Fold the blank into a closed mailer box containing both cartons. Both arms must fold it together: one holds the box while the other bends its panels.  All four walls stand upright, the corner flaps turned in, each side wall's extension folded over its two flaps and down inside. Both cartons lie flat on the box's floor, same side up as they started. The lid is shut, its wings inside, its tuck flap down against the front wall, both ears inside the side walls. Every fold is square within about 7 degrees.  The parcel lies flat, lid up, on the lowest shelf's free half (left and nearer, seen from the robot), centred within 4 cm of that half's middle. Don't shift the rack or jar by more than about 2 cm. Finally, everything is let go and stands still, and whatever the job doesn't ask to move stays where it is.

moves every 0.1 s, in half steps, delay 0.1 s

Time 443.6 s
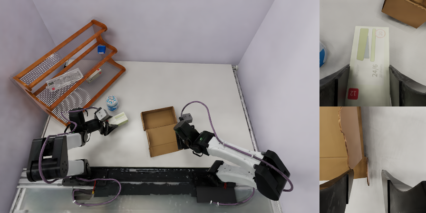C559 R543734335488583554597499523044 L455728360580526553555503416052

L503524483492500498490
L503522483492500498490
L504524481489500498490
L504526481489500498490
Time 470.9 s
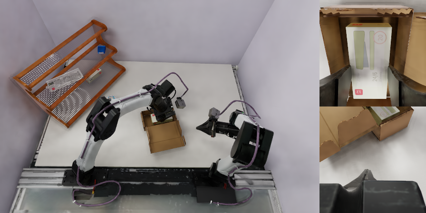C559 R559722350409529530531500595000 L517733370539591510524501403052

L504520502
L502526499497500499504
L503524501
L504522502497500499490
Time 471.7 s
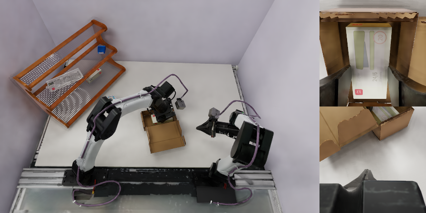C559 R559722349409529529531500595000 L517736371540591511524501403052

L499512498
L499512498497500499504
L499508498
L500504500498500501490
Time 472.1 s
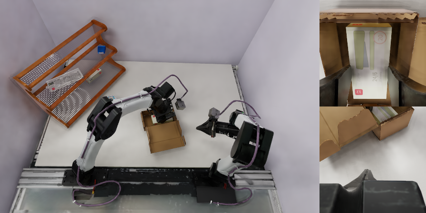C559 R559722349409529529531500595000 L517737370540591511524501403052

L501504497
L501504497498500501504
L502504499
L500504500498500501490
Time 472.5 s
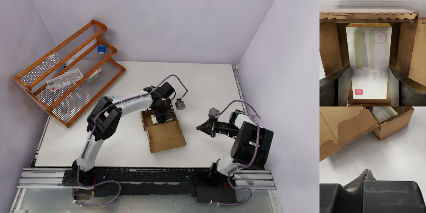C559 R559722349409529529531500595000 L517737370540591511524501403052

hold
L500504500498500501504
hold
L499504498498500501490
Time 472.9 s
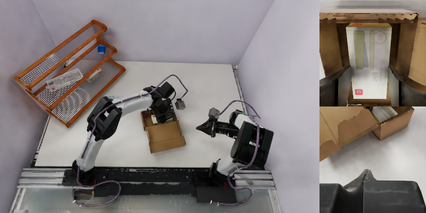C559 R559722349409529529531500595000 L518737370540591511524501403052

hold
L499504498500500500514
hold
hold
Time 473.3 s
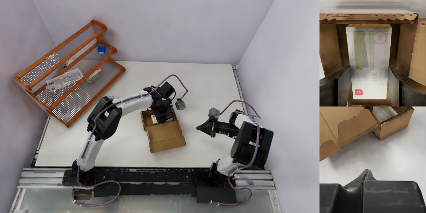C559 R559722349409529529531500595000 L518738370540591510524500403058

L498490501502500499489
L499486503503500498488
L499486503503500498491
L498486501
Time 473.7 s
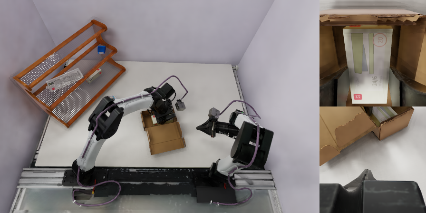C559 R559722349409529529531500595000 L518739370540591509524499403053

L498486501
L498486501
L501482502503500498508
L502482503503500498508
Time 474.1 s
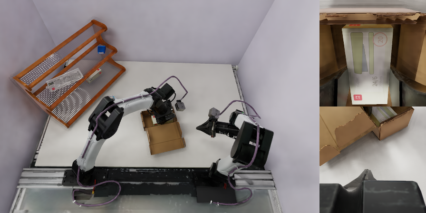C559 R559722349409529529531500595000 L517740370540591509524499403053

L502484503503500498506
L499490503
hold
hold
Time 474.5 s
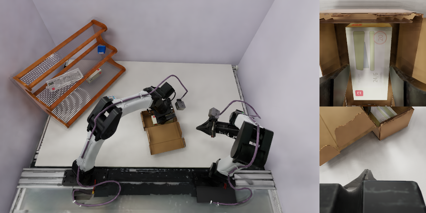C559 R559722349409529529531500595000 L518737370541591510524500403060

L498490501
L499476503
L499464503
L502450506
L503454508502500499483
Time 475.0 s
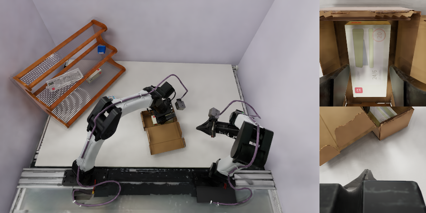C559 R559722349409529529531500595000 L517736370540591509524499403060

L499466510500500500483
L497482509501500502470
L497490509499500503482
L494496521499500503475
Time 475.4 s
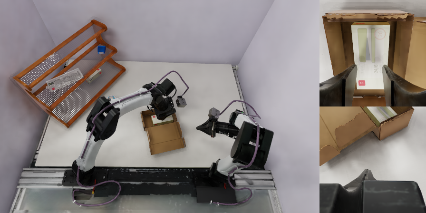C559 R559722349409529529531500595000 L518731370541591510524500403033

L492496532501500502486
L491502537501500502490
L488514529
L488524525496502505487
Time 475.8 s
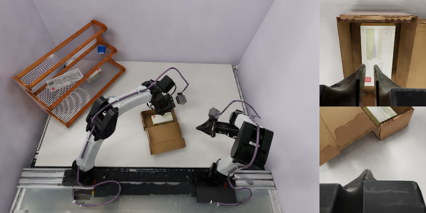C559 R559722349409529529531500595000 L518727373542590512525501403014

L490528521494504506487
L491530523494504506493
L492530524493504504500
L491530523493504504500
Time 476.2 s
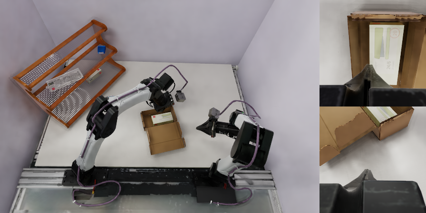C559 R559722349409529529531500595000 L517727376542590513525502403000

L492530517493504504500
L495530511495504503500
L496530505495504503500
L498528504495504503500
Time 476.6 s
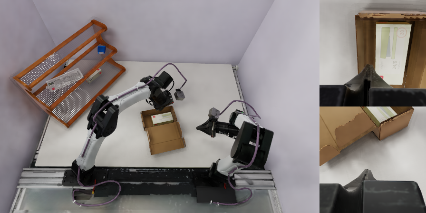C559 R559722349409529529531500595000 L516727378542590512525502403000

L498530504495502503500
L498530504495502503500
L498526504495502503500
L499518506
L501504504
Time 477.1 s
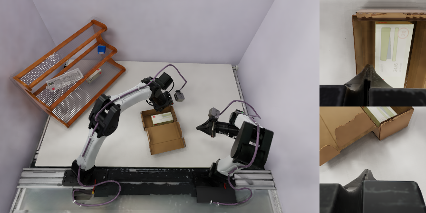C559 R559722349409529529531500595000 L516731378540591510524500403000

L502494503
L500492500
L499496498
L499496498
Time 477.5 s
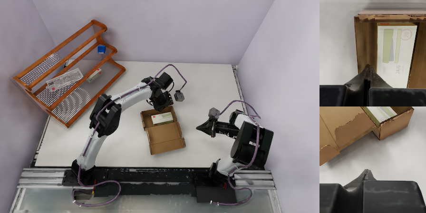C559 R559722349409529529531500595000 L516731379541591510524500403000

L499496498
L499496498
L500496500
L500496500
L500496500
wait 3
L500506500
L500516500
L500526500
L500534500
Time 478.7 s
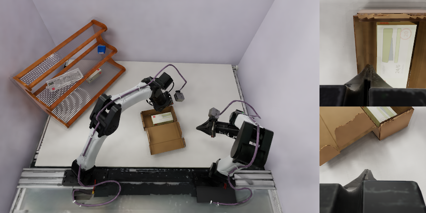C559 R559722349409529529531500595000 L516732379540591510524500403000

L500532500
L501522502
L504516495
L504516488
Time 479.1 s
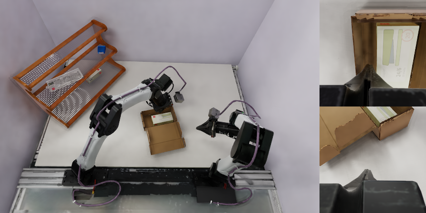C559 R559722349409529529531500595000 L516734379541591510524500403000

L504516478
L508510476
L511500476
L514492474
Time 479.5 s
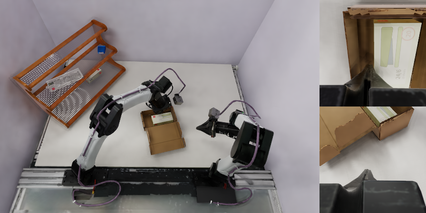C559 R559722349409529529531500595000 L515737377539592508524499403000

L514488478
L512488482
L511492491
L506494494
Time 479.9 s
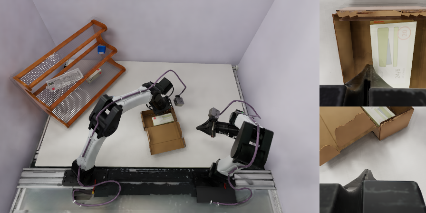C559 R559722349409529529531500595000 L516737375540591508523499403000

L504490502
L501486512
L495462511
L491438508
L492418503
L488406501
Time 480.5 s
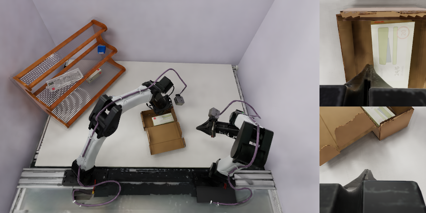C559 R559722349409529529531500595000 L516733375540591508523499403000

L487426499
L487454499
L486482497
L487494499
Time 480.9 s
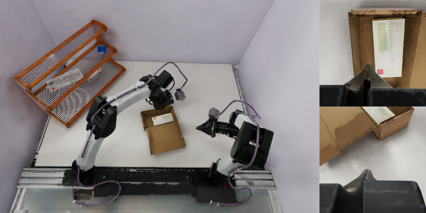C559 R559722349409529529531500595000 L516724375542590510523500403000

L492494503
L493494504
L494492506
L497494507
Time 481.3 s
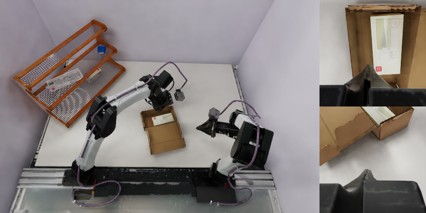C559 R559722349409529529531500595000 L515724375540591509523499403000

L499494506
L501496502
hold
hold
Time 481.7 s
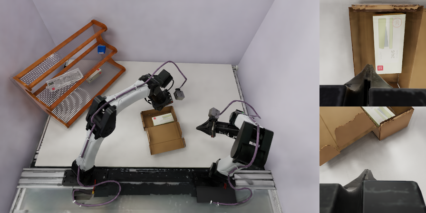C559 R559722349409529529531500595000 L515723375541591509524499403000

hold
L513512508
L525524517
L537538523
L545562525
L529572512493500507500
L517564503494500509500
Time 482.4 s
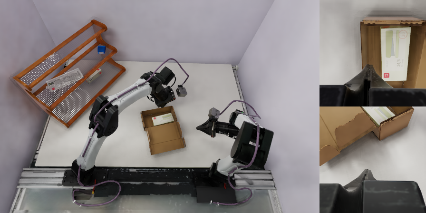C559 R559722349409529529531500595000 L519722380543589512524502403000

L507556496494500506500
L508554494
L508566494
L507576493496500505500
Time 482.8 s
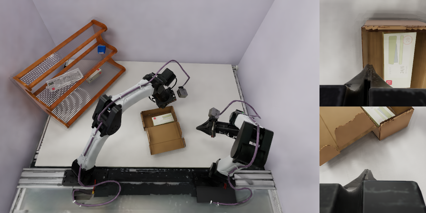C559 R559722349409529529531500595000 L520726381542590512524501403000

L505574489496500505500
L506562491496500505500
L507552493496500505500
L508544487
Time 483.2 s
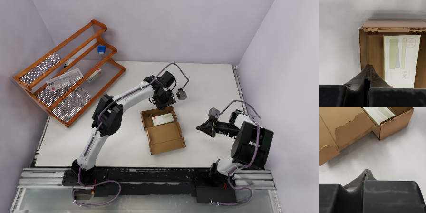C559 R559722349409529529531500595000 L520730381542590511524501403000

L508544480496500505500
L508546480496500505500
L508544476496500505500
L508536476
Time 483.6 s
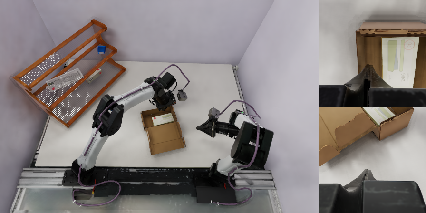C559 R559722349409529529531500595000 L520731380542590511523501403000

L509532475
L508526473
L510518479
L507510486
